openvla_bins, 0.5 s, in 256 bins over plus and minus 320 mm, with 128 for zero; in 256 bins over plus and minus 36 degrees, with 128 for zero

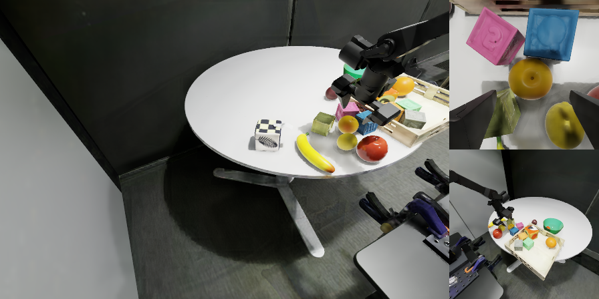R 407 -113 677, 19 46 87, 51 71 -49, 73. Camera 527, -10 -70 -70

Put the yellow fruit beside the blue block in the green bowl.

131 135 143 128 128 128 223
